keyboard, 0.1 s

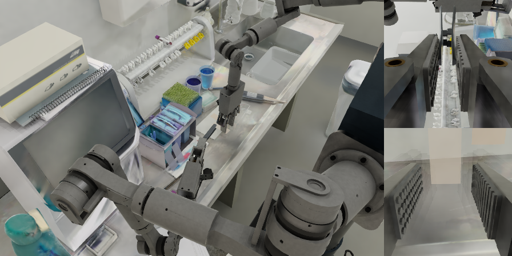R 134 928 872, -2 100 2, 65 0 76, 37. L 27 757 632, 24 1 97, -1 100 0, 12. Camera 961, 0 73 68, 100 0 0

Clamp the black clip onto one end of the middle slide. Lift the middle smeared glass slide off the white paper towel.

R> f1
